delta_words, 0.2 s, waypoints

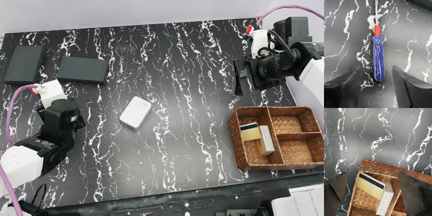R 295 550 369, -14 88 46, 94 -3 34, 79. L -262 650 302, -32 53 79, 92 -1 39, 45. Camera 708, 5 89 46, 100 -6 0

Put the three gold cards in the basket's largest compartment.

R left 1 up 16 away 19 tipaway 5 cw 6 tipleft 2 open 1 L up 14 near 6 tipleft 1 close 1
